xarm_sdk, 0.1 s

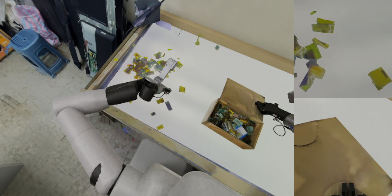R 594 -244 68, 49 59 -65, 77 -64 0, 2. L 461 224 21, 54 -19 -82, -19 -98 10, 35. Camera 108 162 747, 31 17 -94, 49 -87 1
right.set_servo_cartesian([594.1, -244.0, 67.7, -179.9, -49.8, 49.9])
right.set_gripper_position(30)
left.set_servo_cartesian([460.5, 224.0, 20.9, 173.4, -34.5, -7.5])
left.set_gripper_position(423)

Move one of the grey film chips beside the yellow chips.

right.set_servo_cartesian([594.0, -243.7, 67.8, -179.8, -49.8, 49.8])
right.set_gripper_position(14)
left.set_servo_cartesian([461.5, 217.8, 19.7, 176.0, -35.1, -10.5])
left.set_gripper_position(0)
